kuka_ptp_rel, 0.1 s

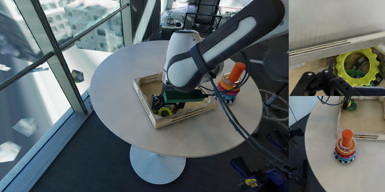R joints 12 45 9 -104 9 146 31, 573 248 18, -12 17 -98, 33 94 12, 74. Camera 271 523 549, 60 -34 -72, -48 -88 1

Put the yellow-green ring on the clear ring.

PTP_REL {A1 -0.09, A2 0.01, A3 0.09, A4 0.00, A5 -0.14, A6 0.03, A7 0.08}
GRIP(74.9)
